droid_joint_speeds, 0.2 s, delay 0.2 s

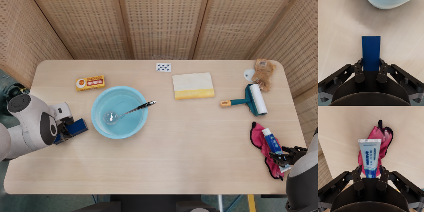R joints -31 15 -27 -142 65 143 0, 283 -617 55, 43 15 -89, -34 94 0, 58. L joints -6 11 16 -151 -9 161 37, 421 334 42, 0 0 -100, -90 -44 0, 50. Camera 177 -84 899, 38 -2 -93, -4 -100 0

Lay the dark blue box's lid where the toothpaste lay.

[0.00, 0.00, 0.00, 0.01, -0.01, -0.01, 0.01, 0.23, -0.01, -0.02, 0.01, 0.00, 0.02, -0.01, -0.01, 0.88]
